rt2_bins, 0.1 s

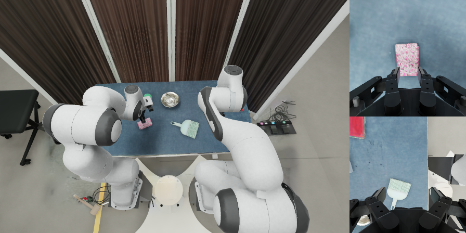R 320 -251 300, -3 -2 -100, -100 -2 3, 85. L 384 193 92, 1 0 -100, -91 -42 -1, 35. Camera -158 -40 1133, 48 2 -88, 4 -100 0

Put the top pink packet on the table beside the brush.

0 128 128 128 128 128 128 0 128 128 125 127 128 129 151
